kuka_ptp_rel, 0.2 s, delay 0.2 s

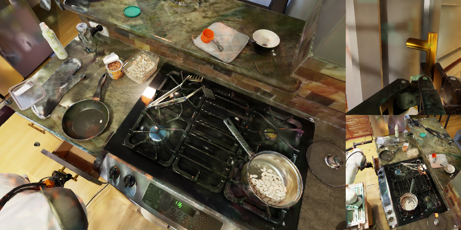R joints 45 44 33 -120 -92 122 54, 223 516 77, 63 0 -77, -77 -5 -63, 11. Camera 319 41 987, 42 21 -88, 49 -87 3

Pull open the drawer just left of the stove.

PTP_REL {A1 4.05, A2 0.48, A3 1.15, A4 0.01, A5 2.70, A6 -2.03, A7 2.50}
GRIP(0.5)
